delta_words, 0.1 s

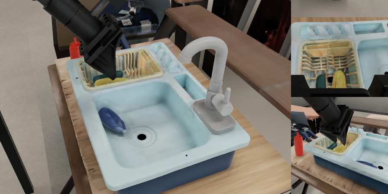R -84 368 549, 66 75 7, 24 -12 -96, 39. Camera 460, 0 63 78, 100 1 0

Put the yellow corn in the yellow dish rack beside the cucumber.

R left 19 up 47 near 3 tipnear 1 tipleft 1 open 16
